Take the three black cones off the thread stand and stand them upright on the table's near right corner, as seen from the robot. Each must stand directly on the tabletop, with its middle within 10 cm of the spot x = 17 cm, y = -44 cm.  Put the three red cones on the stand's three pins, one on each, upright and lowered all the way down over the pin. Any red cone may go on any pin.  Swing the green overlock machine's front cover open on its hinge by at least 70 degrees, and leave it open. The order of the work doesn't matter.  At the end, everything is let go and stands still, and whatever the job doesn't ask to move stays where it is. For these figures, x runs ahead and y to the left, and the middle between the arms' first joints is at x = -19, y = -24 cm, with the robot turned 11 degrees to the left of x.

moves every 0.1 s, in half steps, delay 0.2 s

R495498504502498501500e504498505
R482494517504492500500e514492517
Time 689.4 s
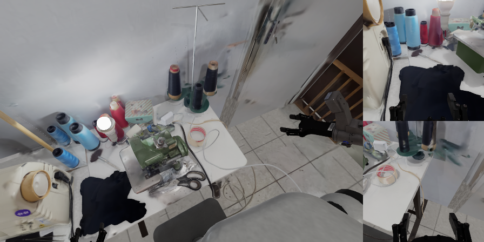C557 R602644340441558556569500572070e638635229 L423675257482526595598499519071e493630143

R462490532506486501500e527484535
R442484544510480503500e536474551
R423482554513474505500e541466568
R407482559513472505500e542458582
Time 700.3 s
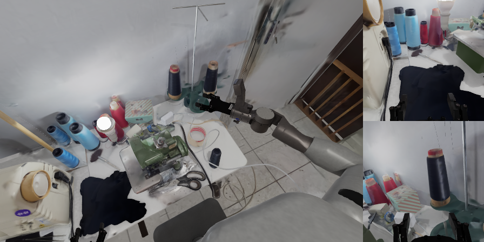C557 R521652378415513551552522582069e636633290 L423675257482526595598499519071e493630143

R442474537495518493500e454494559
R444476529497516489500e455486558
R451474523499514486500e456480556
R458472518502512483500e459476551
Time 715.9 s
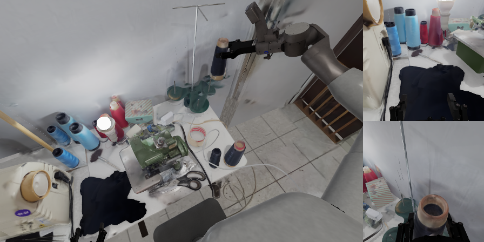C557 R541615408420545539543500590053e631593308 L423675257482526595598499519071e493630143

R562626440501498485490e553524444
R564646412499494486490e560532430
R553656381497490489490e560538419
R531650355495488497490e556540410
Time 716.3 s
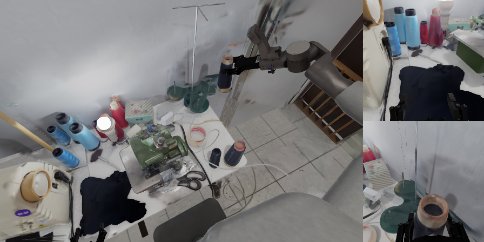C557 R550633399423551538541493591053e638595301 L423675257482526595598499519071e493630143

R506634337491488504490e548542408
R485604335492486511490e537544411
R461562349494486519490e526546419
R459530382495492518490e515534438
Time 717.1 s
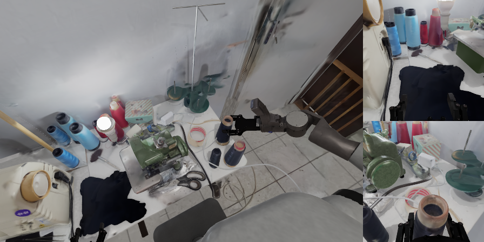C557 R548666350414545524527500596053e651609274 L423675257482526595598499519071e493630143

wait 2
R500512500
R500522500
R502520501
R501514498e497476519
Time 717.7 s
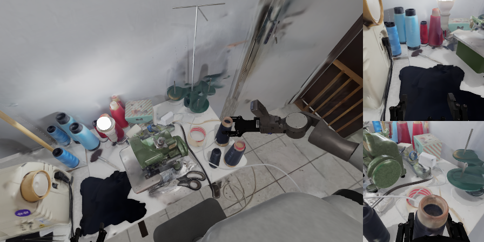C557 R548668350414544524527500596053e651609274 L423675257482526595598499519071e493630143

R501508498498500499516e499478515
R503512495497498496516
R503506499499500497512
R502504501
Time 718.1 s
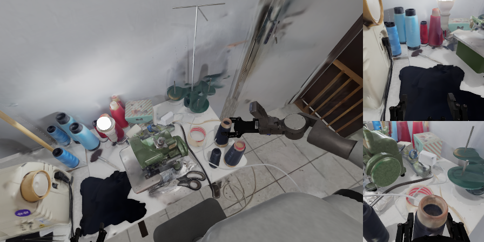C557 R548669350414545524527500596060e651606276 L423675257482526595598499519071e493630143

hold
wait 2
R512462495500486500500
R525424491500470500500
R532400504504468502500
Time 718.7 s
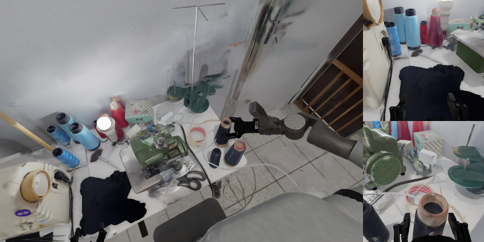C557 R548669349414546521524501597067e651606277 L423675257482526595598499519071e493630143

R531400505504468502500
R517438507504484502500
R504478509
hold
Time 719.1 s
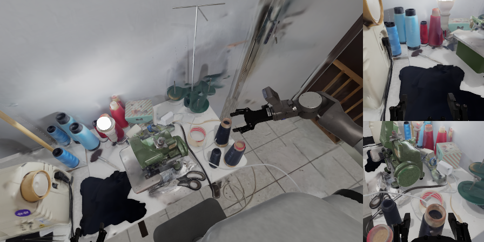C557 R554652347411545501502501600067e651606276 L423675257482526595598499519071e493630143

hold
hold
R492494502500498500500e498498508
R472486505502494501500e493490526
R443474508502490501500e485480549
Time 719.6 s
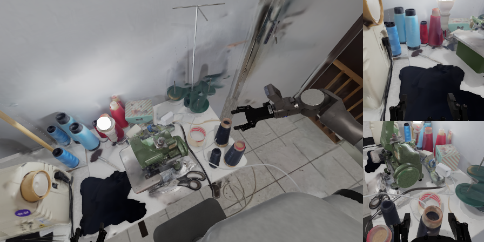C557 R554650347411545501501500600067e651606277 L423675257482526595598499519071e493630143

R415462506504486502500e475470571
R391454500504480502500e462460586
R371454490502476501500e447454598
R358456477501476498500e431446602
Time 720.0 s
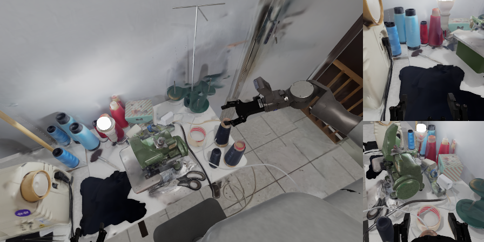C557 R537642349410543494492498600067e645600290 L423675257482526595598499519071e493630143

R352452463504476497500e419438595
R349456448504474497500e407436588
R353468432501474494500e396438578
R362478423499476493500e392442565
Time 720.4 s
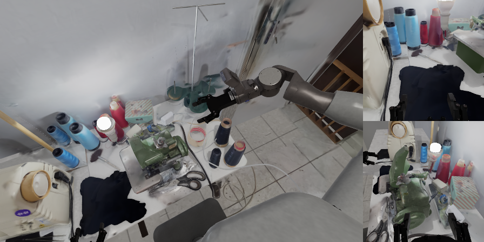C557 R511633344412543481478497598067e632591307 L423675257482526595598499519071e493630143

R377486417502478492500e396446549
R396494419502482492500e404452534
R417500426501484494500e418462521
R442504444501488494500e438472514
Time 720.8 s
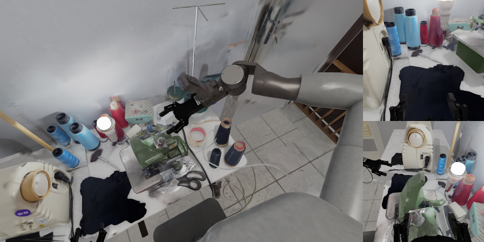C557 R484629328418547468463499593067e612580319 L423675257482526595598499519071e493630143

R467504468500494496500e462484507
R488502489e486494501
hold
hold
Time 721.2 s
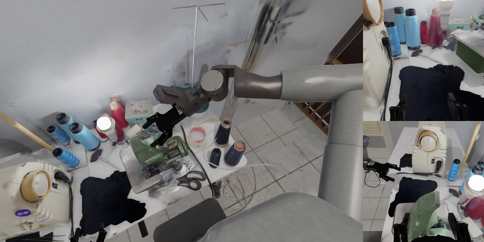C557 R474629318422550462457500590067e601575322 L423675257482526595598499519071e493630143

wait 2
R490508497
R481514492
R480520487
R480518487
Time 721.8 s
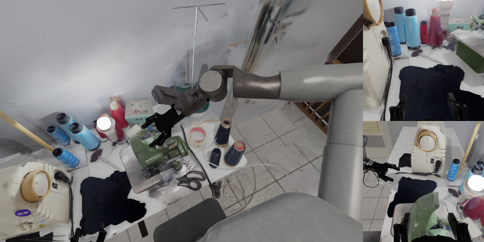C557 R472630318422550463457500590067e600575322 L423675257482526595598499519071e493630143

R480518487
R478518486
R485512490
R493508483
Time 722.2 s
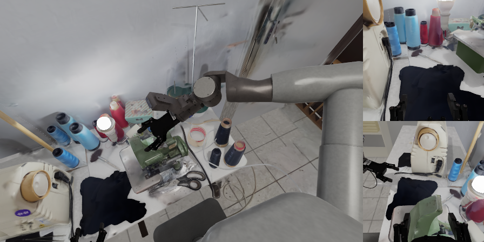C557 R468634316422550463457500590067e596576324 L423675257482526595598499519071e493630143

R499504477
R503506465
R502506467
R502506462
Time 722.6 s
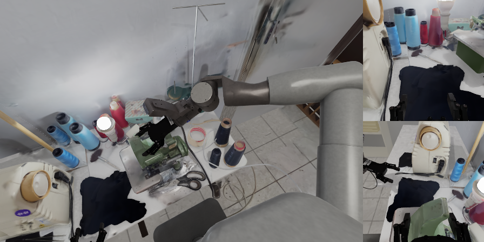C557 R467636313421550464458500591067e594576324 L423675257482526595598499519071e493630143

R503506465
R502502467
R499500463
R499500456
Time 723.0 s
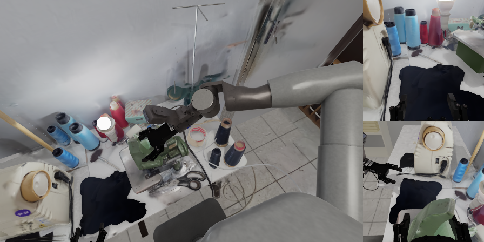C557 R467637309421550464458500591068e595576324 L423675257482526595598499519071e493630143

R497498451
R495498450
R496498457
R528468504
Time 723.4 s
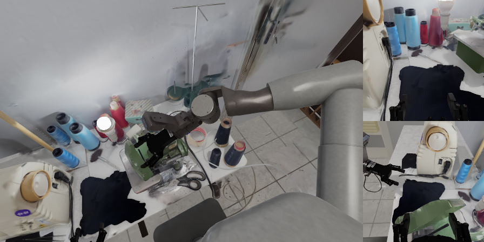C557 R466637303421550464458500591069e595575324 L423675257482526595598499519071e493630143

R560440541500502500500
R565428578500516504493
R561434585500524504493
R536462551501514503500
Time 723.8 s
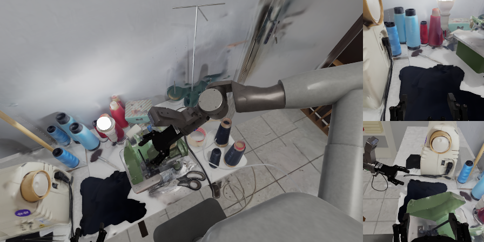C557 R473630305421550464459501591067e602574321 L423675257482526595598499519071e493630143

R510484515
hold
hold
hold
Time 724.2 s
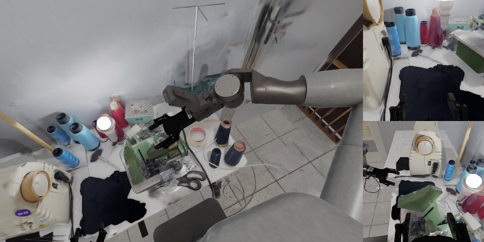C557 R479623314418549471467500594062e611573318 L423675257482526595598499519071e493630143

R495504509497502501500e495502504
R475516539497510501500e477504513
R450536575496520500500e451508523
R429554605495528502500e426514532
R416574625496534503500e408524536
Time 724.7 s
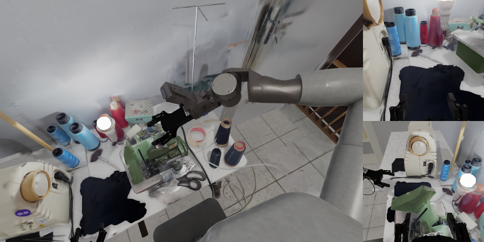C557 R476625320416548475472500596062e607574319 L423675257482526595598499519071e493630143

R410592633497538501500e392538535
R409602630497540501500e385550528
R411604618499538502500e385560520
R418600601503536504500e388568510
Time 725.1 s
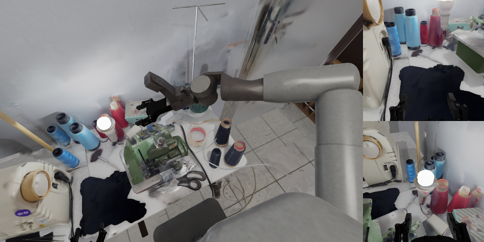C557 R458638347411545497498502600062e589579325 L423675257482526595598499519071e493630143

R428590582503532504500e400568500
R442576557503526504500e417562494
R457556538502520505500e438550489
R474536518501512503500e464530492
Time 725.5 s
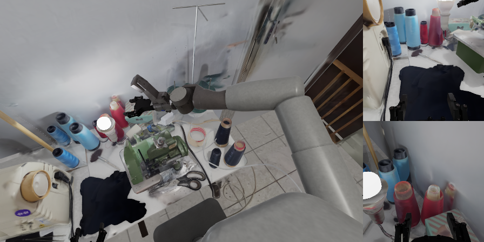C557 R442655368412542521523500597062e569591327 L423675257482526595598499519071e493630143

R492518507e484514496
R497506501
hold
hold
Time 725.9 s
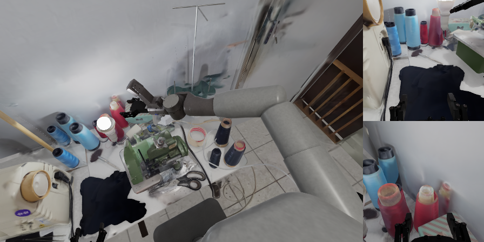C557 R438661372413540528530499595062e561596326 L423675257482526595598499519071e493630143

hold
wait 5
R491504504
R480510507499500502500
R475514505
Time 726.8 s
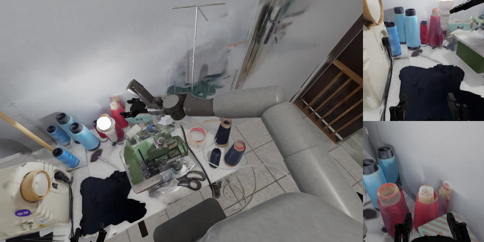C557 R437661372413540528531500595062e561597326 L423675257482526595598499519071e493630143

R473514504501498503500
R472512505
R477512505
R475510505
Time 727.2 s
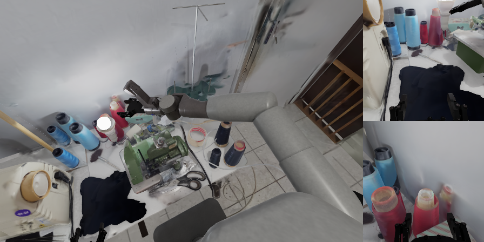C557 R432664374412538528530499595062e555602323 L423675257482526595598499519071e493630143

R474512506499500502500e476534485
R472512505e473538483
R475514505
R475512505
